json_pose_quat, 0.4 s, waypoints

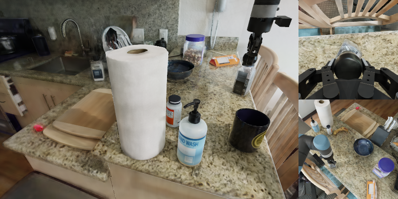R 570 -42 156, 1 0 -100, -64 76 0, 49. Camera 163 613 386, 77 -37 -53, -45 -89 -3
{"arm": {"position": [0.570, -0.042, 0.156], "rotation": [0.003, -0.343, 0.939, 0.001], "gripper": 0.049}}

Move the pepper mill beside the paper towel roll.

{"arm": {"position": [0.558, -0.023, 0.181], "rotation": [0.002, -0.343, 0.939, 0.002], "gripper": 0.009}}
